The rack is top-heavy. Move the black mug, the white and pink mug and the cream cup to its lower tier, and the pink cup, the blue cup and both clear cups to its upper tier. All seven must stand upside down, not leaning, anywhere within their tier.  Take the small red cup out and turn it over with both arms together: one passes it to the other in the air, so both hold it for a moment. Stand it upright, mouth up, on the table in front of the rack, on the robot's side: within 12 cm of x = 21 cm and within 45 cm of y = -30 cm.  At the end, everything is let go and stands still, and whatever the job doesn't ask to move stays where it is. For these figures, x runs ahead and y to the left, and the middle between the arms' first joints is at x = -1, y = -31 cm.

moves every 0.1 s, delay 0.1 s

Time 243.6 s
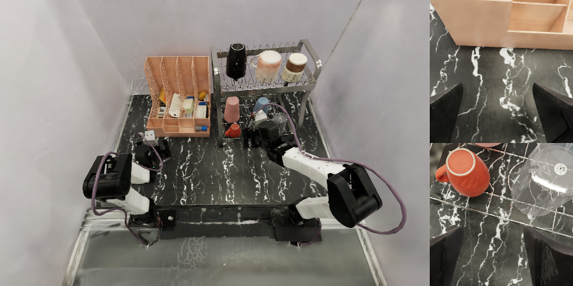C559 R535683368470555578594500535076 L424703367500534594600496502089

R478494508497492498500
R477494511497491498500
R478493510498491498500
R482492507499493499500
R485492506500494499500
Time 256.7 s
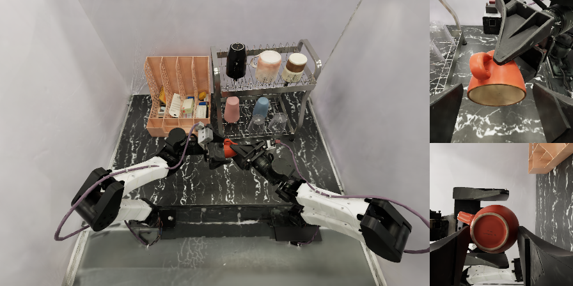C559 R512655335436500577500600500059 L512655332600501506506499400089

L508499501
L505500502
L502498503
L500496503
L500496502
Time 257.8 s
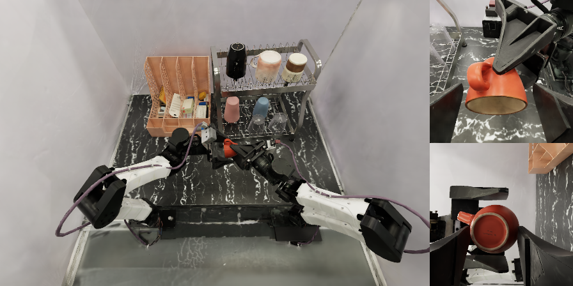C559 R512655335436500577500600500059 L514656332600502507507499400089

hold
hold
L500500500501501500460
L500500500500501500460
L500500500500501500460
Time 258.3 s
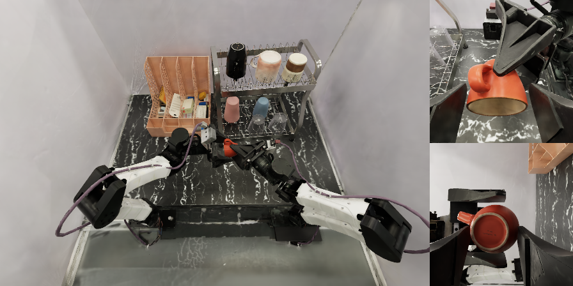C559 R512655335436500577500600500059 L514655332600501507507500400063

L500501499500501500460
L500500499500501500460
L500501499500501500460
hold
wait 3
R500500500500500500521
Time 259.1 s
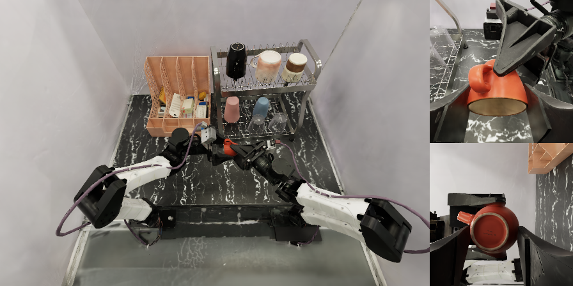C559 R512655335437500577500600500059 L514655332600501507507500400063

R500499500500500500521
R500499500500500500521
hold
L500498500
L500498500
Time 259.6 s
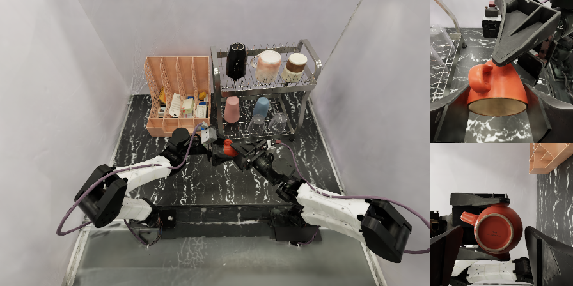C559 R512655335437499577500600501080 L514656332600501506506500400063

L500498500
R503505504499501493500 L489507499498500505490
R507509507499502487500 L478517498496500510490
R515500512502503481500 L466523497495498517490
R521489516506504477500 L458525496495497522490
R524479517508505475500 L460525494495496525490
R525479516508505474500 L464524495495496527490
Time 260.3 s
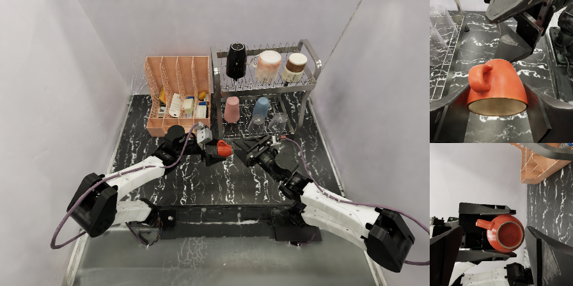C559 R519649340442503582513599505080 L504659333598516510510501401063

R518491511504503477500 L473523495494497523490
R520495512503503476500 L473526496493496524490
R522493513503503475500 L471527496493495524490
R519491511503502478500 L475521496494495521490
R521484512504503478500 L474519497495495521490
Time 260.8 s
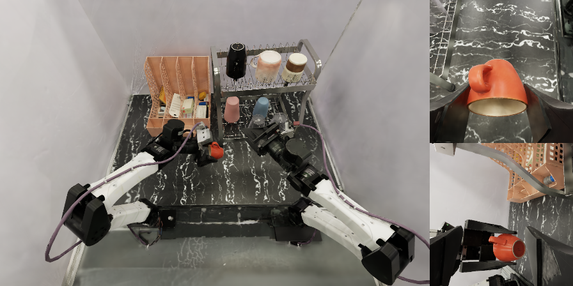C559 R528640346451509587536593511080 L497664333591539513513501401063

R521485513503503477500 L474521497494494523490
R519490511502502479500 L477518497495495520490
R523485514503503478500 L478521497494495522490
R523488514501503476500 L478525495492495523490
R520490512500502479500 L481523494492496521490
